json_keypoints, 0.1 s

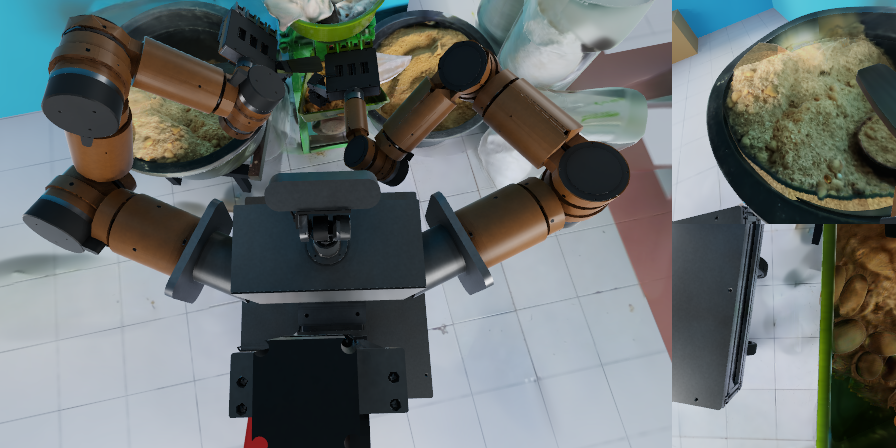R 411 -24 616, -2 14 -99, -82 56 10, 16, tips -95 -81 142, -85 -96 132, -57 -109 137, -37 -90 42, -19 -109 35. L 450 207 665, -5 47 -88, 89 42 17, 25, tips -94 78 145, -101 119 143, -61 115 141, -37 91 42, -18 109 36. Camera -221 -20 1591, 25 0 -97, -3 -100 -1
{"right": {"points": [414.1, -40.4, 734.6, 426.1, -33.9, 614.0, 396.5, -13.7, 617.6], "thumb": [-94.8, -80.9, 141.6], "index": [-85.5, -95.7, 132.2], "middle": [-57.1, -108.8, 137.2], "ring": [-37.2, -90.2, 42.3], "little": [-19.0, -109.2, 34.5]}, "left": {"points": [456.1, 151.0, 771.2, 469.9, 216.7, 669.2, 430.3, 197.8, 661.4], "thumb": [-93.9, 78.4, 144.7], "index": [-100.6, 118.7, 143.4], "middle": [-60.6, 115.2, 140.6], "ring": [-37.1, 90.7, 42.2], "little": [-18.0, 108.8, 35.7]}}

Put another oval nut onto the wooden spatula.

{"right": {"points": [413.8, -40.3, 733.1, 425.0, -33.7, 612.5, 396.3, -14.1, 616.0], "index": [-84.1, -94.6, 133.7], "ring": [-37.1, -90.2, 42.7], "little": [-18.9, -109.1, 35.0]}, "left": {"points": [456.1, 151.1, 771.2, 469.2, 216.4, 669.1, 431.0, 198.2, 661.6], "thumb": [-94.1, 78.4, 144.7], "index": [-100.7, 119.0, 143.8], "middle": [-60.5, 115.1, 140.8], "ring": [-37.3, 90.9, 42.3], "little": [-18.1, 108.9, 35.4]}}
